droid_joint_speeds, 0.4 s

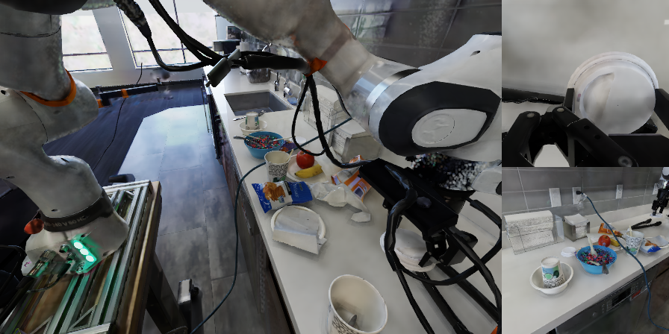R joints -34 38 15 -92 -12 130 -13, 655 -257 131, 3 -2 -100, 3 100 -2, 77. Camera 315 -445 496, 17 81 -55, 97 -23 -3

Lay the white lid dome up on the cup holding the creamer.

[-0.19, -0.29, -0.01, -0.39, 0.10, 0.10, -0.20, 0.56]
